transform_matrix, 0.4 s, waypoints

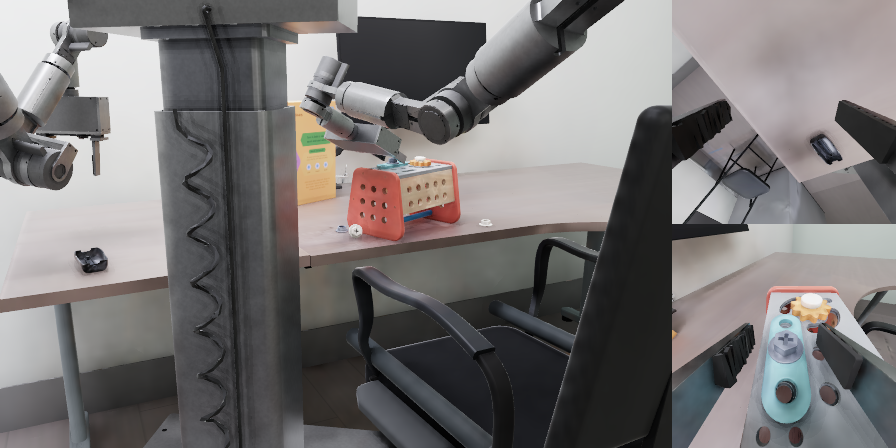R 642 -166 178, 74 -51 -43, -57 -82 -2, 56. L 411 549 170, -2 2 -100, 4 -100 -2, 96. Camera -810 -273 369, 96 16 -24, 17 -99 -1
right matrix: 0.347 -0.572 0.743 0.642 -0.262 -0.820 -0.509 -0.166 0.901 -0.018 -0.434 0.178; gripper: 0.056
left matrix: 0.999 0.040 -0.020 0.411 0.041 -0.999 0.022 0.549 -0.019 -0.023 -1.000 0.170; gripper: 0.096

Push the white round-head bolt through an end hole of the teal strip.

right matrix: 0.384 -0.551 0.741 0.622 -0.248 -0.835 -0.492 -0.153 0.889 0.005 -0.457 0.196
